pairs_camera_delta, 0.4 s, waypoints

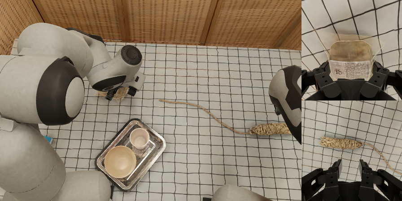R 440 30 859, 0 38 92, -99 13 -5, 35. L -156 -53 1095, -30 26 92, -35 86 -36, 76. Camera 1025, 0 -38 -92

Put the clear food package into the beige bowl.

R: position x=+0 y=+0 z=+0 rotation rx=-0.1 ry=+0.0 rz=+0.1 grip=-1 | L: position x=-4 y=-11 z=-47 rotation rx=+0.6 ry=-1.4 rz=-0.3 grip=+1
